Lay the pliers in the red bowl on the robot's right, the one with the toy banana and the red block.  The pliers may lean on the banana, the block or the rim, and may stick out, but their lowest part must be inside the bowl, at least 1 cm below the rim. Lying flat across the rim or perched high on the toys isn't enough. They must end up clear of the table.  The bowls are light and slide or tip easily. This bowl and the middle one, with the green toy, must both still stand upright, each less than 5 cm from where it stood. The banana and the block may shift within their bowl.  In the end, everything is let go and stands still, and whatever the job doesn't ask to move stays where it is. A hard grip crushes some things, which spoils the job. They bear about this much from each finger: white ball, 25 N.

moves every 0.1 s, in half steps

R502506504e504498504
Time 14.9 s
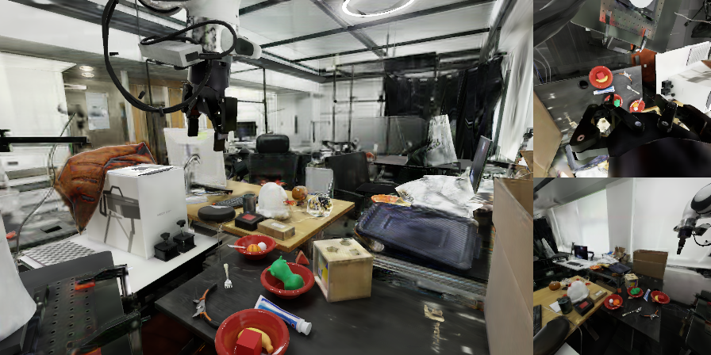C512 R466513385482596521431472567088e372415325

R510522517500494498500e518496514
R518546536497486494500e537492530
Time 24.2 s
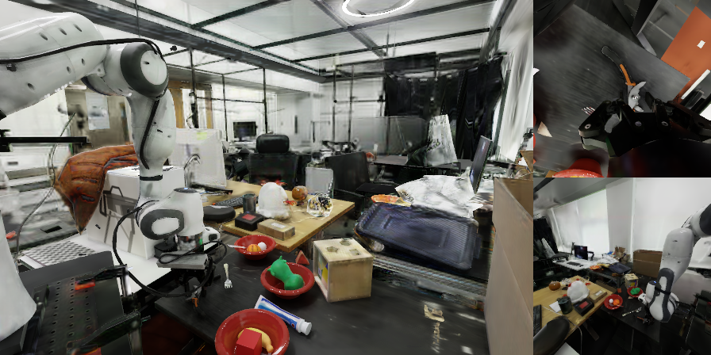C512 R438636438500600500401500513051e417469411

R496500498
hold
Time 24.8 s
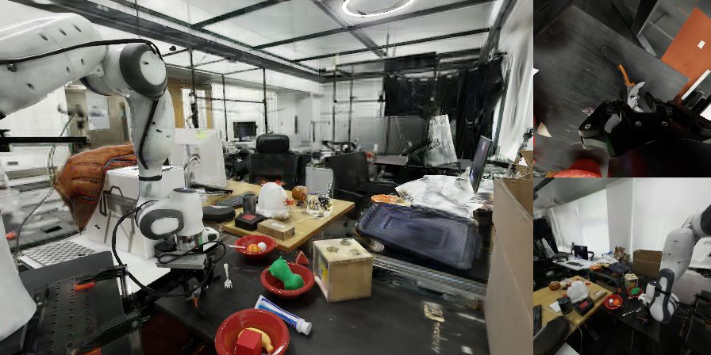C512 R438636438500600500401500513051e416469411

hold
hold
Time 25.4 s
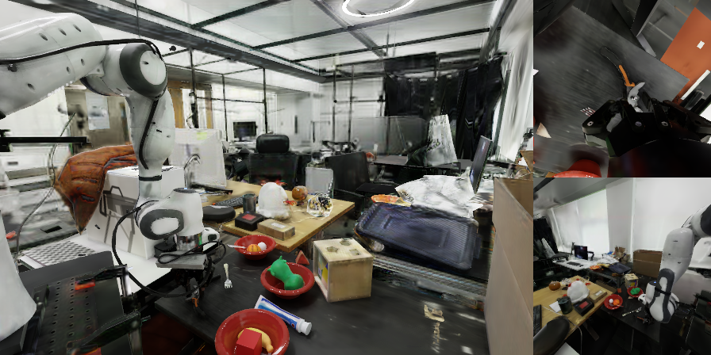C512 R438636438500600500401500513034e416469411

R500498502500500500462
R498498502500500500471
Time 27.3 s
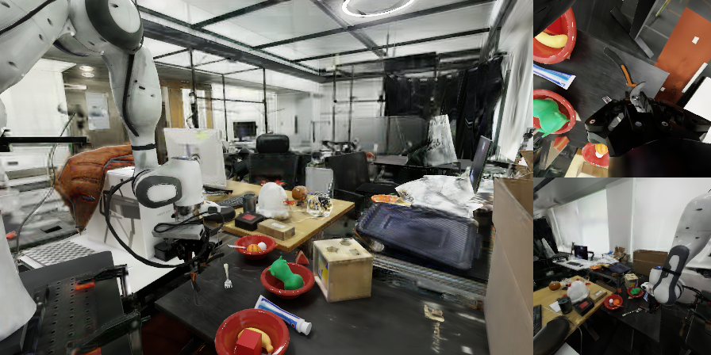C512 R441610434502600500403502525027e407446402

R528434441497548490490
R538460438495550490490
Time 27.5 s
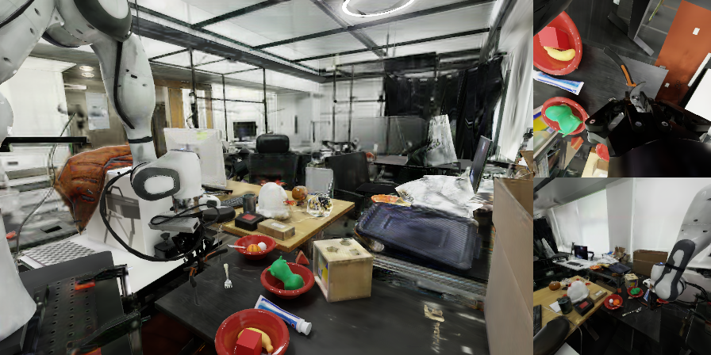C512 R443606431504600498407504537027e403442401

R548480437495552490490
R554492438495552490490
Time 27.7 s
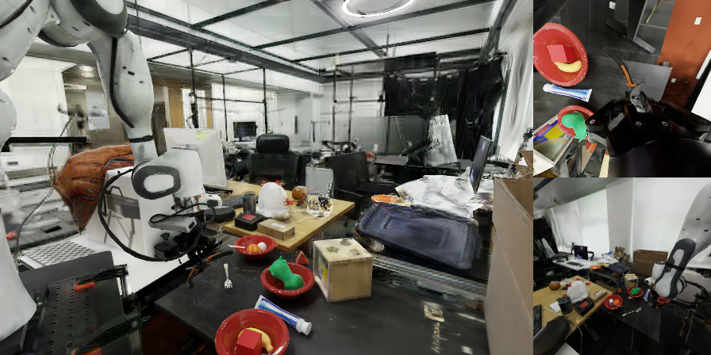C512 R446604427505600497413506549027e402441401

R556498442495552490490
R557504444493552491490
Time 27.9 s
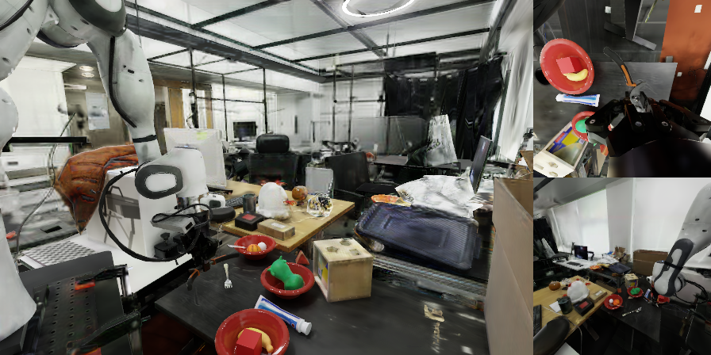C512 R449604424506600495418508557027e401441401

R559510444491552491490
R561516448491552489490
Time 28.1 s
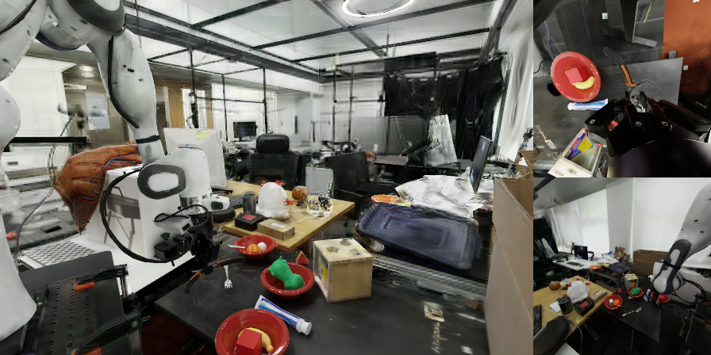C512 R453604419507599492430510570027e400442402

R563518451491552489490
R568520453489552489490
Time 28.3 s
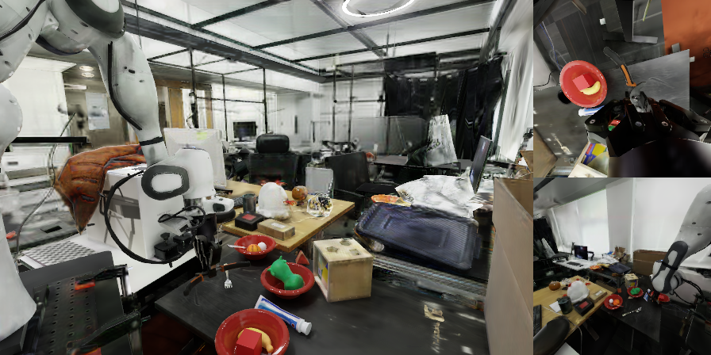C512 R456604416507599489440513579027e399444403

R570522453489552491490
R572522452489550491490
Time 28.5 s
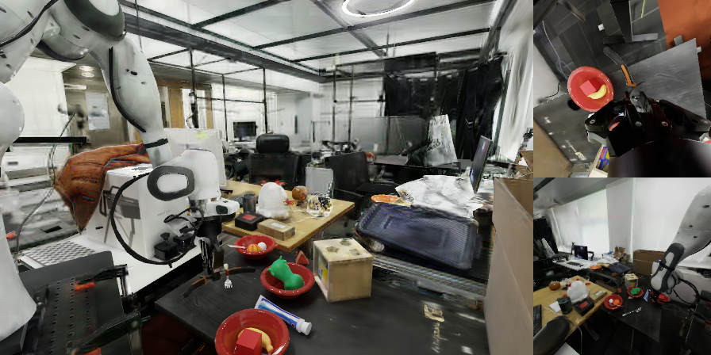C512 R460605413506599486452515586027e398446405

R572522452489550491490
R571522448487552491490
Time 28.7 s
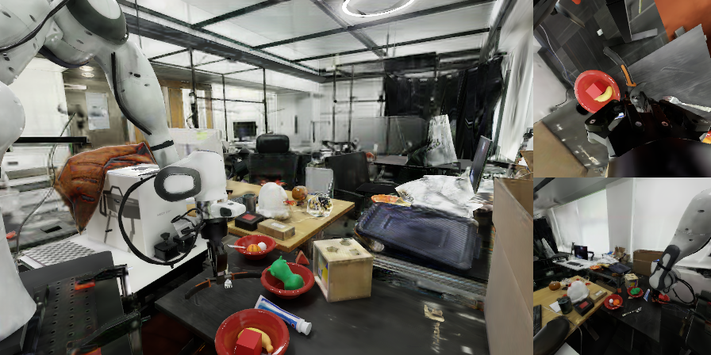C512 R464606411505598483464518591027e398448407

R571522448487552493490
R571522448485552493490
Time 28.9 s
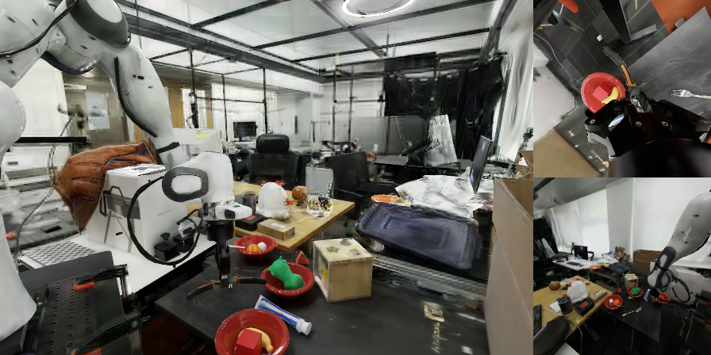C512 R468606408503598480477520595027e399451409

R571524447485550495490
R573524444485550495490
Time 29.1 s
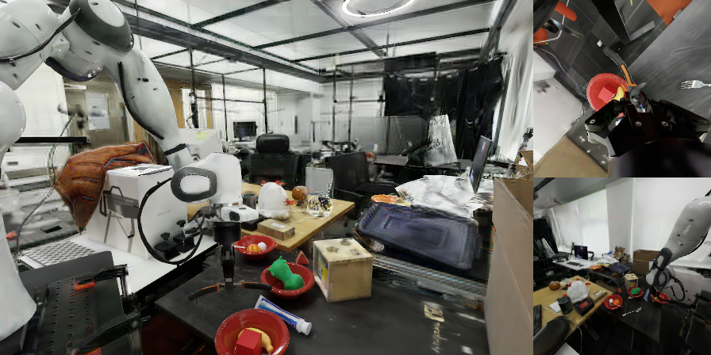C512 R471607405501597477489523597027e400454410

R573524444485550495490
R573526442486552497490
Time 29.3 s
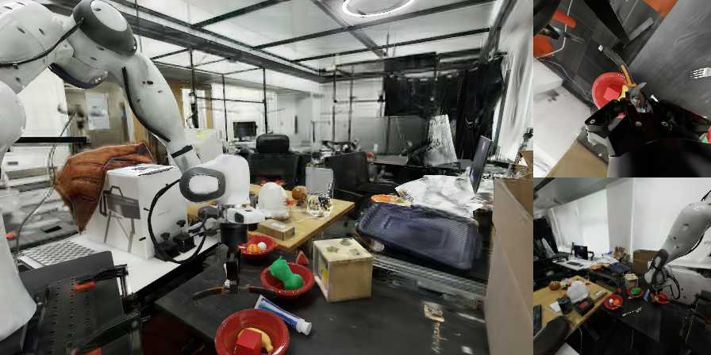C512 R475608402498597474502526597027e401457412

R571526443486550497490
R565526445488544499490
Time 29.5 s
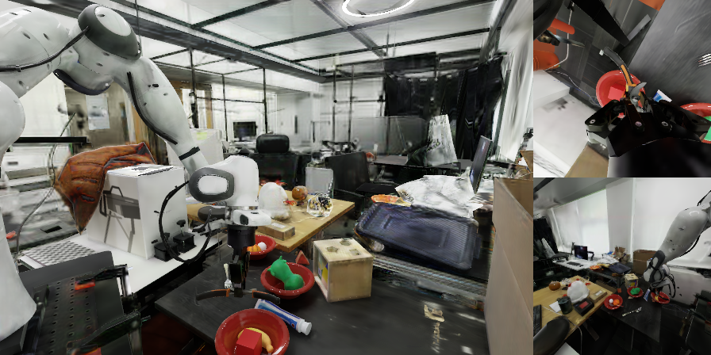C512 R479608400495596472514528595027e403460413

R559524450490536499490
R544522459492524499490
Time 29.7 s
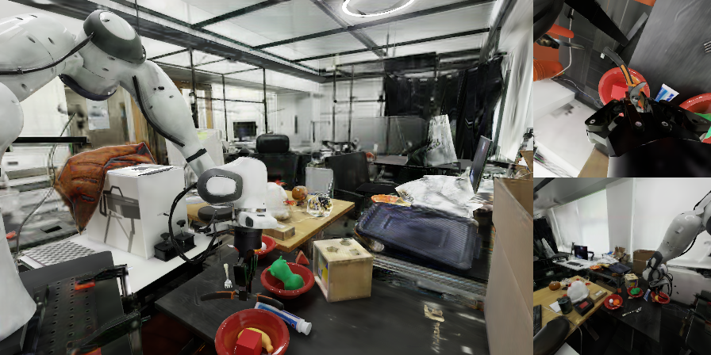C512 R482609398492595471523530593027e405463413

R538520462492520501490
R533518465494518501490
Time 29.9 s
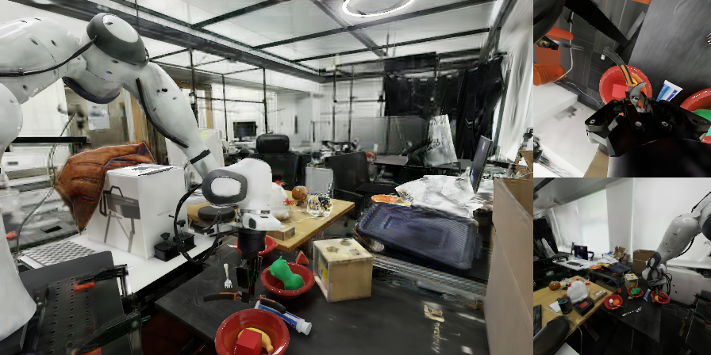C512 R483610397491595471527531591027e406464413

R533516465494518501490
R532516463494518501490
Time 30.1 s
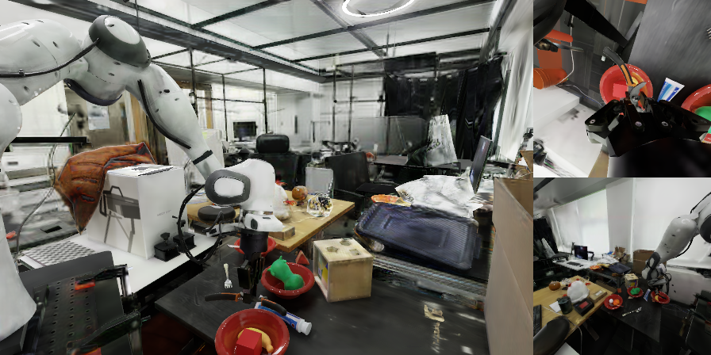C512 R484610396489595470531531590027e407465413

R532516461494518501490
R532516461494518503490
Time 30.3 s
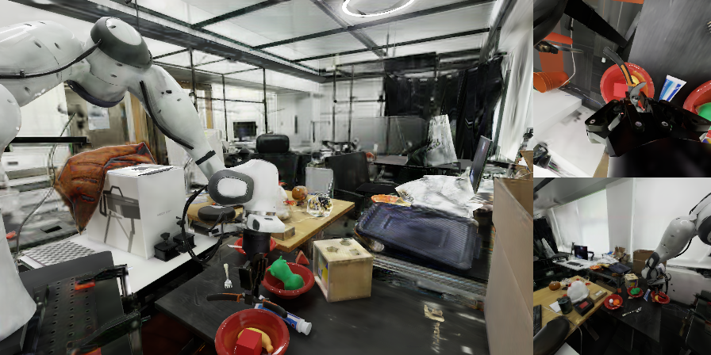C512 R486610395488595470535532588027e408466413

R530516463494514503490
R527514467494510501490
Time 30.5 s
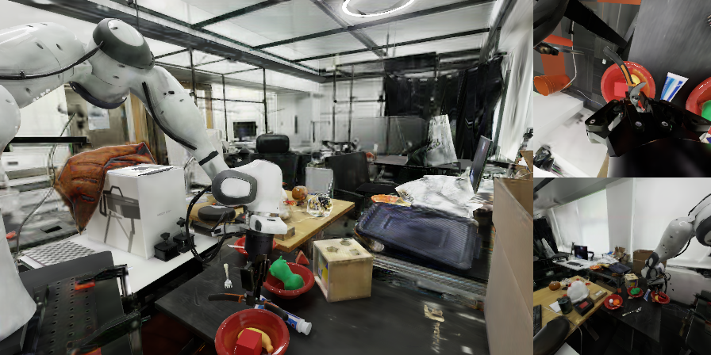C512 R487610395486595470537533587027e410467413

R521514470496506500490
R517512472
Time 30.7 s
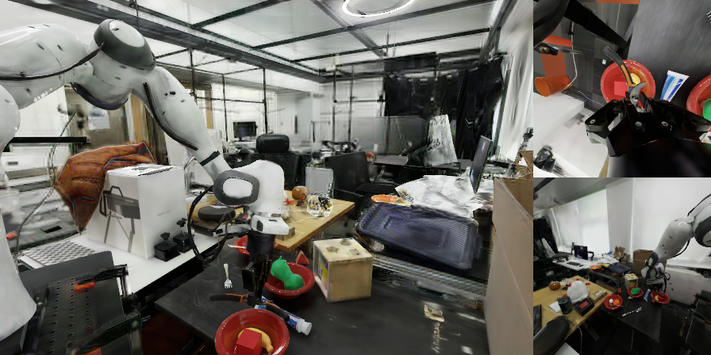C512 R487610395486594470538533586027e410467413

R513512473
R513512473
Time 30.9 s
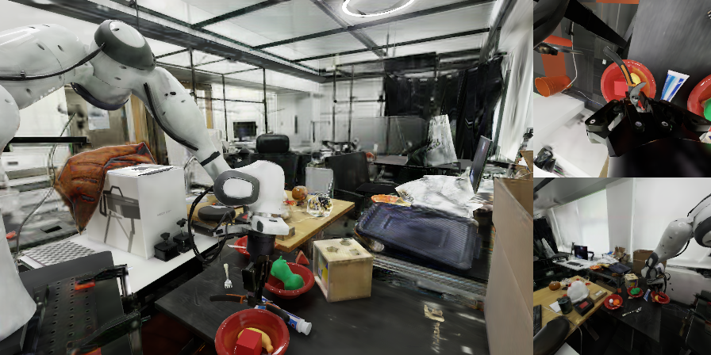C512 R488611394486594470539533586027e411468413

R513512474
R510508481
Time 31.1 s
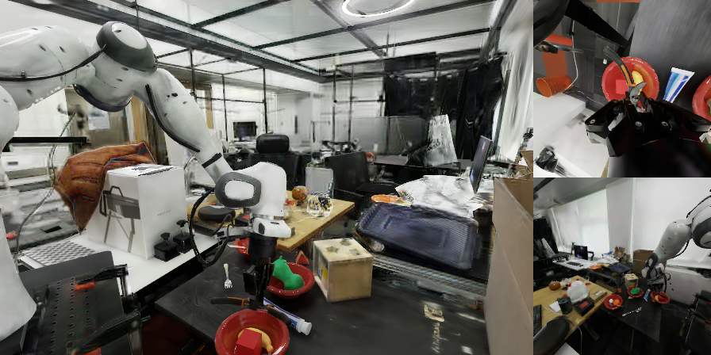C512 R489611392486594469540534585027e412469413

R505506491
hold
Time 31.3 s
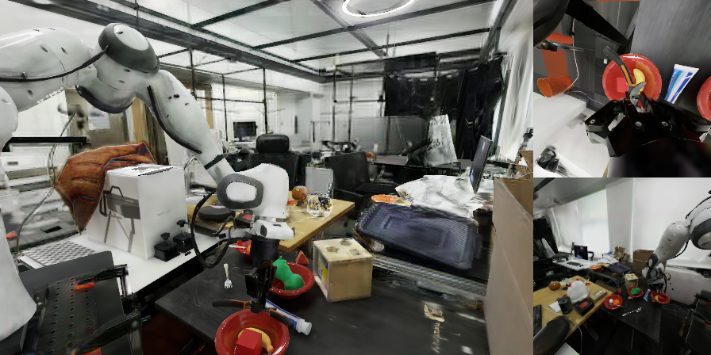C512 R490612390486594469540534585027e413469413

R496500504
R494498505
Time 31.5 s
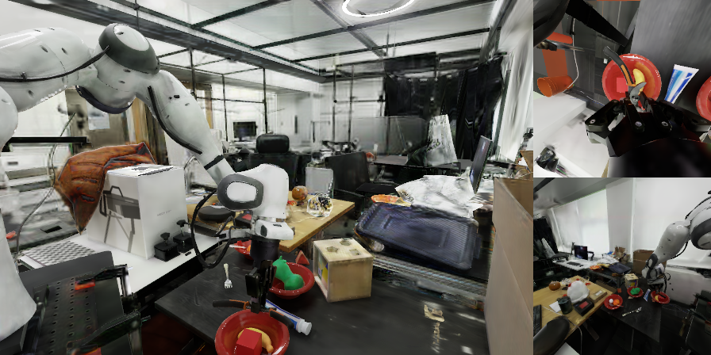C512 R490612391486594469540534585027e413470413

R496498502
R496498500
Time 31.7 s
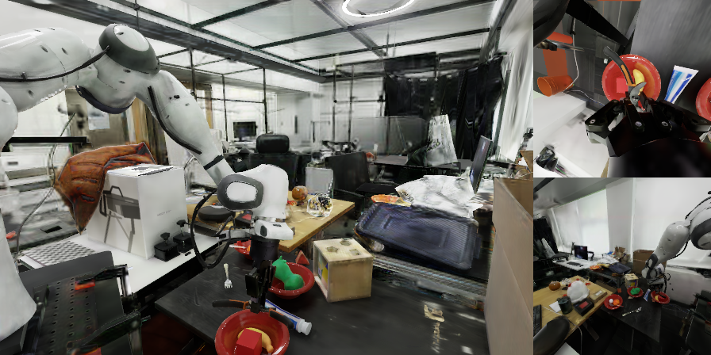C512 R489612391486594469539535585027e413470413

R498496500
R498496500
R498496500
R498496500
R498496500
R498496500
R498496500
R498496500
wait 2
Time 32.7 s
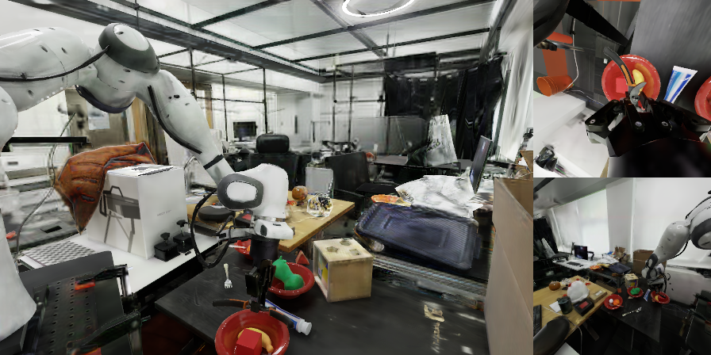C512 R489612391486594469539534585027e413469413

R498498498
R498500496
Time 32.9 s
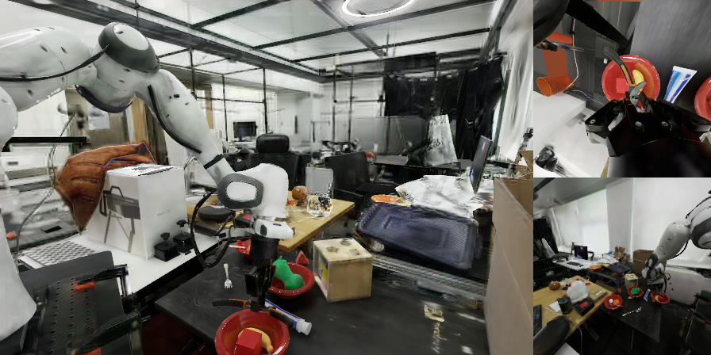C512 R489612391486594469539534585027e413469413

hold
hold
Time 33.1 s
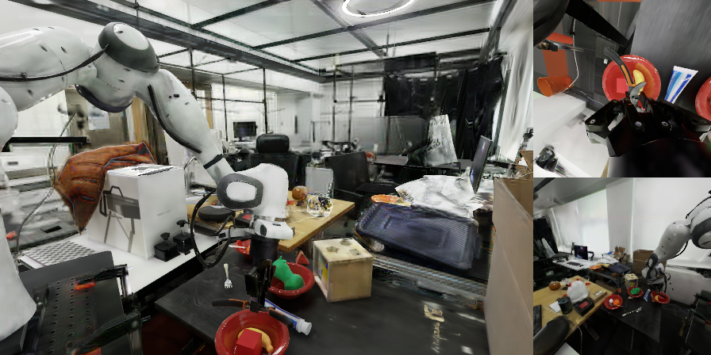C512 R489612391485594469539534585027e413469413

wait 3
R498516502
R494530503500502498490
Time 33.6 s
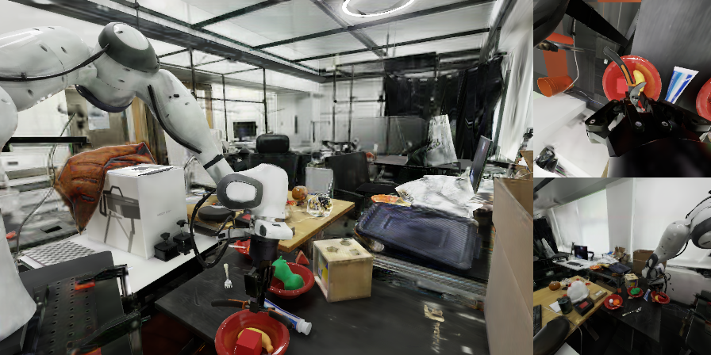C512 R489612391485594469539534585027e413469413

R494542503
R498548502498504496490
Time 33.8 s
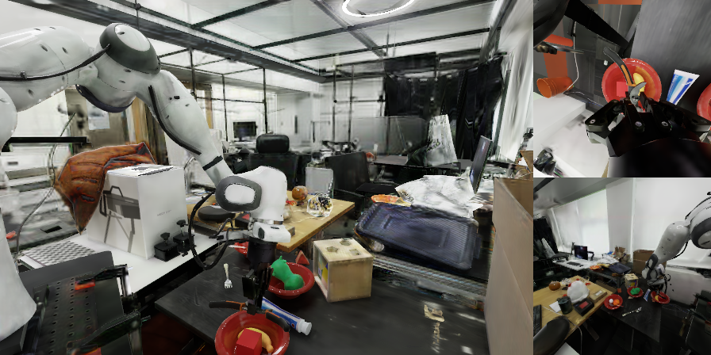C512 R487614392484594470539534586027e413469413

R504546500497504494490
R510546499497504494490
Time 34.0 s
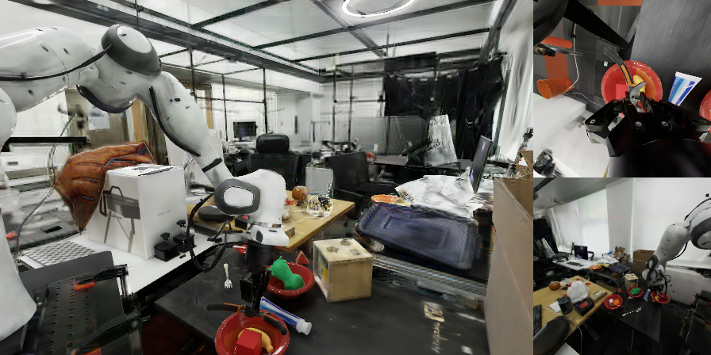C512 R486616392483594469539535585027e414470413

R516544498497504492490
R518544500497504492490
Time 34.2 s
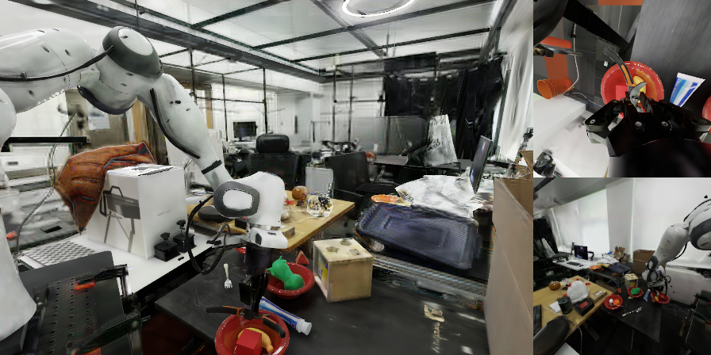C512 R485617391483594469539535585027e414471413

R520544502497504492490
R520542502499504494490
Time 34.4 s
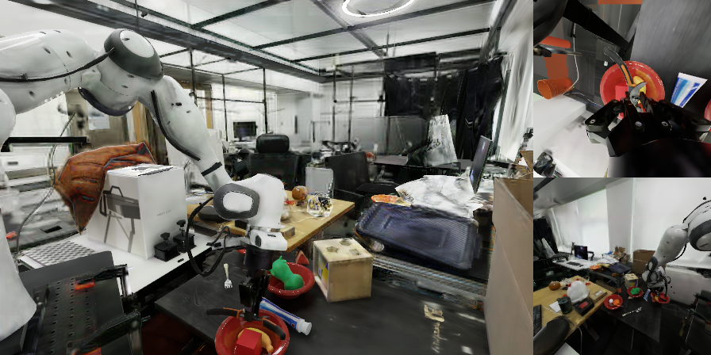C512 R485619391484594469539535585027e415472413

R520540502499502494490
R520540502499502494490
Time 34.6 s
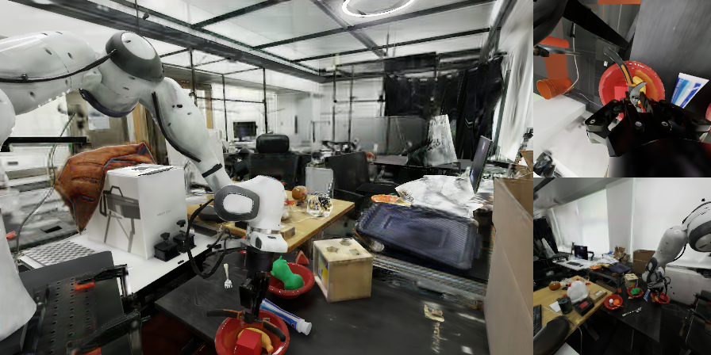C512 R485620391484594469539535585027e415473413

R520538502499502494490
R518534502499502494490
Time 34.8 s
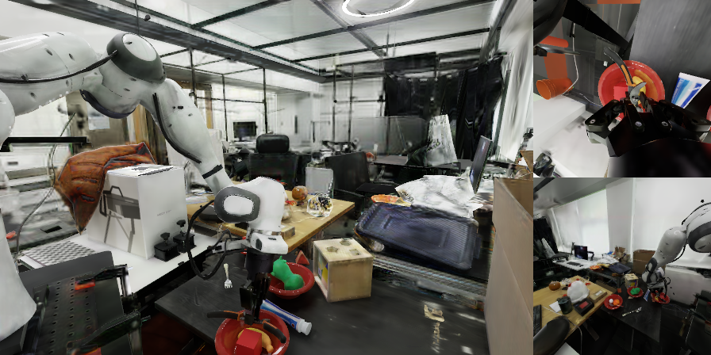C512 R485621391484594469539535585027e415473413

R518532502499502494517
R518528502499502494517
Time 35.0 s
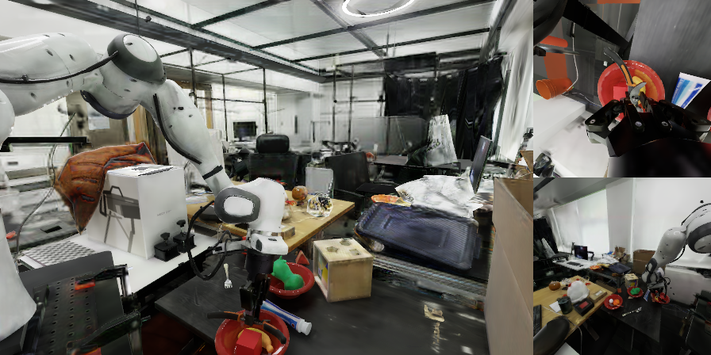C512 R486621391484594469539535585031e416474413

R518526502499504494517
R516526500499504494510
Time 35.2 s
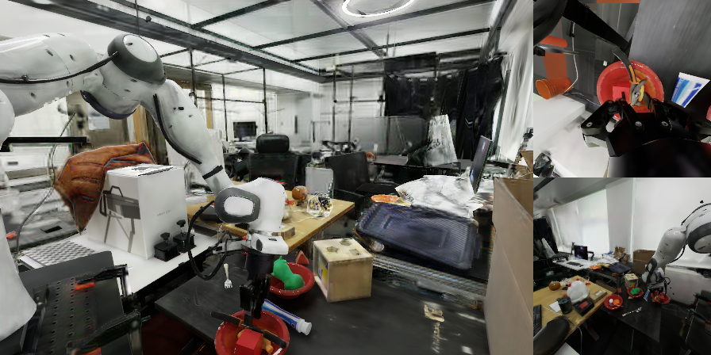C512 R486621392484594469540535585043e416474413

R516526500499504494500
R514524499
